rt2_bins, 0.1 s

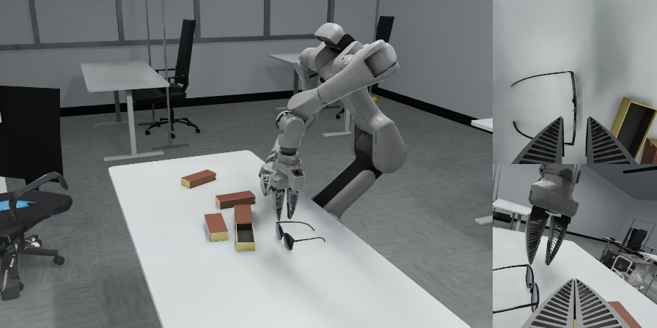R 340 150 142, 54 82 -18, 82 -47 33, 0. L 333 296 112, 0 -8 -100, 100 0 0, 33. Camera 983 1685 861, -32 -88 -34, -94 35 0

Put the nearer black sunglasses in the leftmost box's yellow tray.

0 128 128 128 128 128 128 255 129 127 115 128 128 130 184
